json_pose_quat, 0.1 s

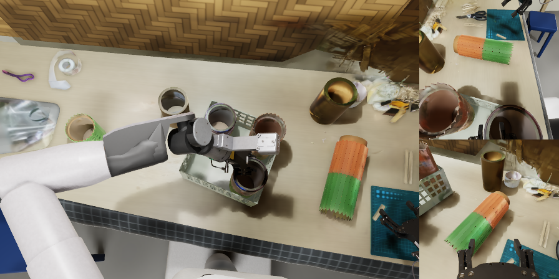R 259 -434 188, 76 29 -58, 36 -93 0, 70. L 348 -40 195, -1 -61 -80, -100 0 1, 30. Camera 173 61 1010, 27 3 -96, 10 -100 0
{"right": {"position": [0.259, -0.434, 0.188], "rotation": [0.084, -0.874, -0.161, -0.451], "gripper": 0.070}, "left": {"position": [0.348, -0.040, 0.195], "rotation": [0.230, 0.671, -0.669, 0.222], "gripper": 0.030}}

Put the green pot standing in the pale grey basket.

{"left": {"position": [0.348, -0.040, 0.211], "rotation": [0.229, 0.671, -0.669, 0.223]}}
